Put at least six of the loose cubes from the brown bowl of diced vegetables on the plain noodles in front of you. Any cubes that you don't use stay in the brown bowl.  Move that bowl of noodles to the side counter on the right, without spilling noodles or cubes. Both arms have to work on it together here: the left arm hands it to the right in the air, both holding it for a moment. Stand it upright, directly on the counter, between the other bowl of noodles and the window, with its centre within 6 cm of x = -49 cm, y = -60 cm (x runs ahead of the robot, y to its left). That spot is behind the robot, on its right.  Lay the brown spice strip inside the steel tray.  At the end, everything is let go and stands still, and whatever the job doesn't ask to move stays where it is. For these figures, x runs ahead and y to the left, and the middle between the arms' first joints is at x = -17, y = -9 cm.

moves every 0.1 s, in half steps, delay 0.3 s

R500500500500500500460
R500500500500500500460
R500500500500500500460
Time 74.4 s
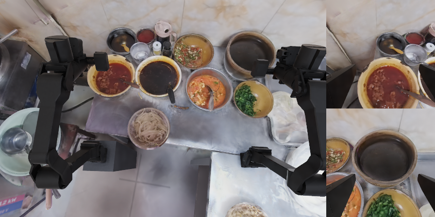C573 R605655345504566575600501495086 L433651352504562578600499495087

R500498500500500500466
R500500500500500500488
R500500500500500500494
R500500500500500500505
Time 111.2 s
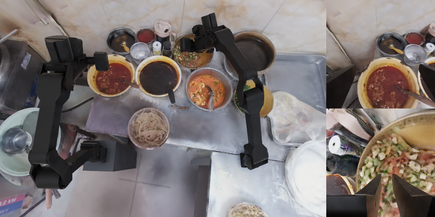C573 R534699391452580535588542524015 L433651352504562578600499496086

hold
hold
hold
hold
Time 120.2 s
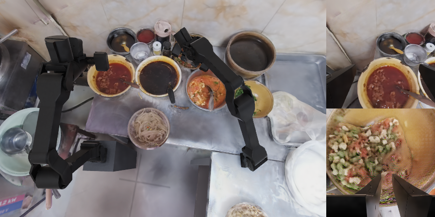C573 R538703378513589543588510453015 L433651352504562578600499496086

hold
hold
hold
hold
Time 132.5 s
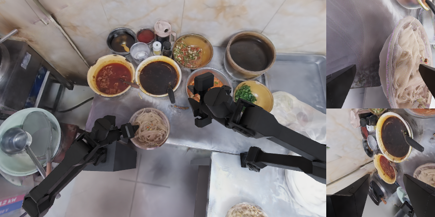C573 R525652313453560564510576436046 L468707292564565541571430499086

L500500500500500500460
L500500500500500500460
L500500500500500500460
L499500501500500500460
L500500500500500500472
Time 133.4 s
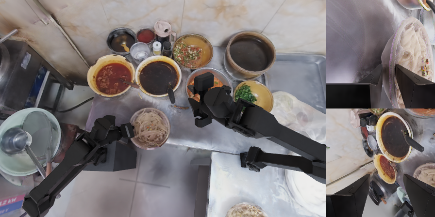C573 R525652313453560564510576436046 L468707292564565541572431499014

hold
hold
hold
hold
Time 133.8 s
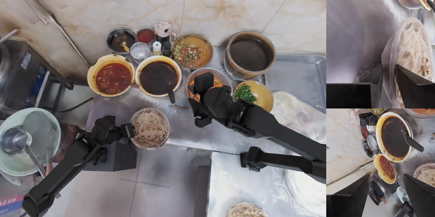C573 R525652313452560564510576436046 L468708292563566541572431500013

hold
L500478500500500497490
L500428500500500494490
L500390500500500494490
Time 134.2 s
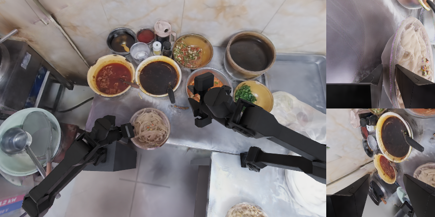C573 R525652313452560564510576436046 L468707292563566541572431499013

L501400501
L503448500
L501488499
hold
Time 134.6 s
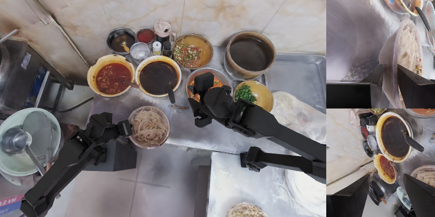C573 R525652313452560564510576436046 L467695292564566540572430501013

L501496501
L501496501
L501496501
L503496500
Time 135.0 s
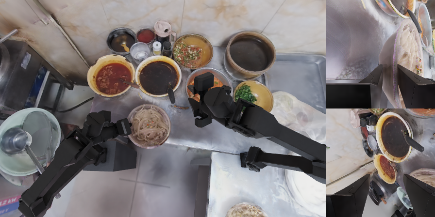C573 R525652313452560564510576436046 L467691292564566540572430501013

hold
hold
hold
hold
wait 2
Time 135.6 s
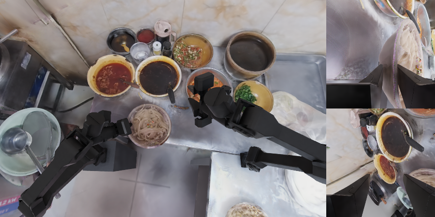C573 R525652313452560564510576436046 L468691292564565540571430501013

L501496504500498497490
L505486514500496497490
L511470528501492499490
L520454544501488499490
L531444556502484496490
L539440567503480495490
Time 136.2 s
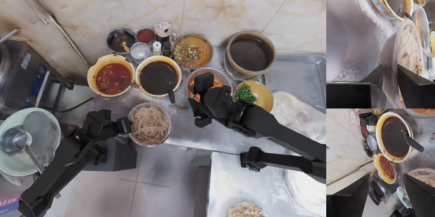C573 R525652313452560564510576436046 L468689294564565541571429502013

L550438576503478495490
L558438583505478493490
L566446583503478492490
L568452582505478490490
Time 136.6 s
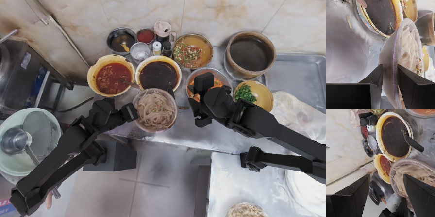C573 R525652313452560564510576436046 L475678305560563549569428508013

L571462576503480489490
L566474567503482492490
L558480556503484492490
L544486541502488493490
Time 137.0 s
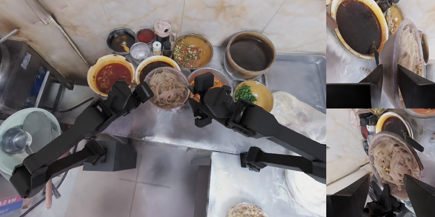C573 R525652313452560564510576436046 L489669322555559559564425516013

L527490527503492495490
L511496509
L501496501
hold
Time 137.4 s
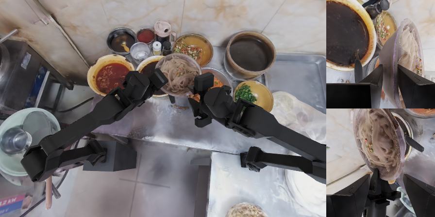C573 R525652313452560564510576436046 L499667332552556565558422521013

hold
hold
hold
hold
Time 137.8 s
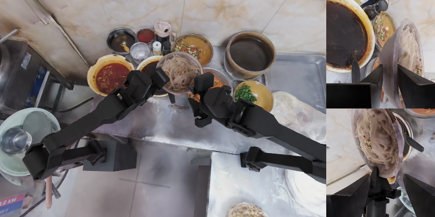C573 R525652313452560564510576436046 L500667333551555566558421521013

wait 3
R497508505501498501500
R488530516503494503500
R483554526503490503500
R484566530504488504500
R490562528504490504500
R495544518504492504500
R498518507
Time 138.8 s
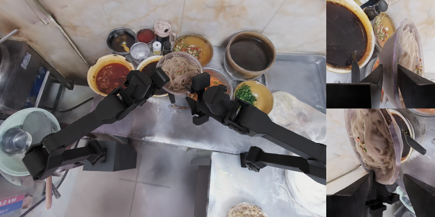C573 R523659317448558563511577438046 L500666333551555566558421521013

hold
hold
hold
hold
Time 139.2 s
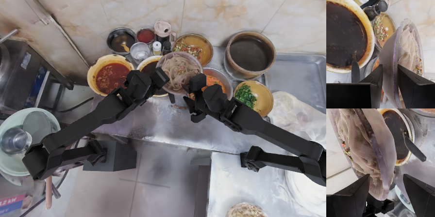C573 R522666320444556561512579440046 L500666333551555566558421521014

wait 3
R500498500500500500460
R499498501500502500460
R500498500500500500469
R501498501500500500487
R500502500499500499489
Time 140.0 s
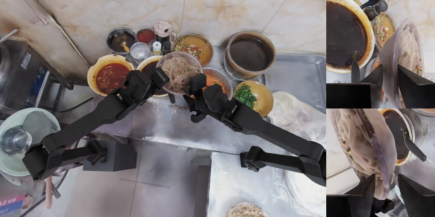C573 R522666320444556561512579440022 L500666333551555566558421521014

R499502499500500500489
R500502500500500500489
hold
hold
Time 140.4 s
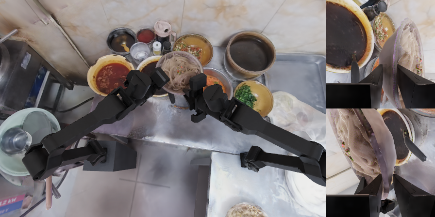C573 R522666320444556561512579439012 L500666333551554566558421520014

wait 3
L500500500499500501540
L500498500500500500540
L500500500499500499540
R497492500 L500508500499500501530
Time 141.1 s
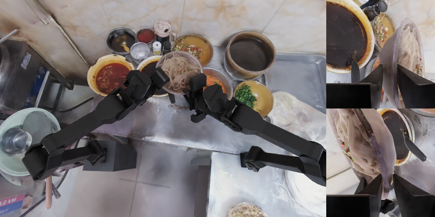C573 R522666320444556561512579439012 L500666333551554566558421520016

R499488501 L500508500497500503510
R500490503 L499508499498500504506
R500496503
hold
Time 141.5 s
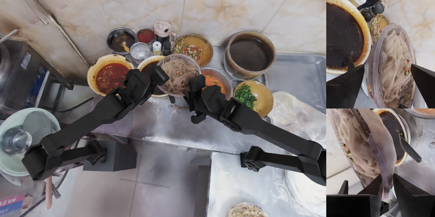C573 R522668319445558560514577438011 L500664333552553567556419520068

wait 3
L488492508500496500500
L456472520500488500500
L412448533500474500500
L372430534500462500500
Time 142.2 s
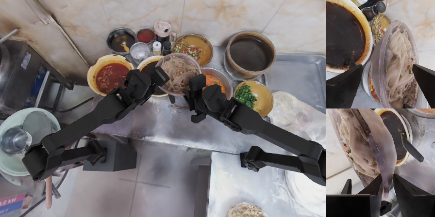C573 R522667319445557561513578439011 L500665333551554567556420521069

L346418525501456499500
L331416506501452499500
L335420484501452499500
L356436465500458500500
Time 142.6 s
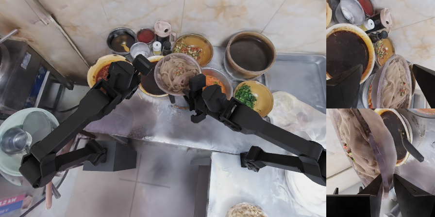C573 R522667319445557561513578439011 L481654339537554576552420531069

L390454461500468500500
L434472471500480500500
L474488486500492500500
L495498497
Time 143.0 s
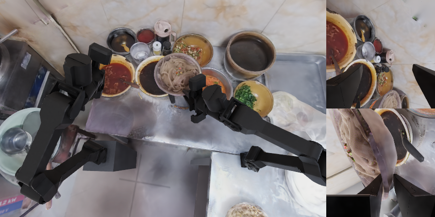C573 R522667319445557561513578439011 L450639337512553584539420545069

hold
hold
hold
hold
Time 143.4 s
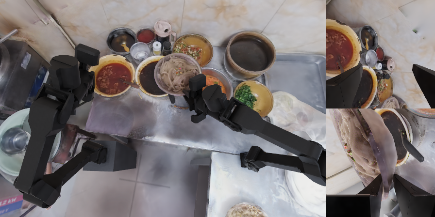C573 R522667320445557561513578439011 L444636334507553585537420547069

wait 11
R504500502
R509498508500504500490
R522498518500508500490
R534496526501512499490
R549496534500516500490
R559496539500518500490
R571496544499522499490
R584494546500526500490
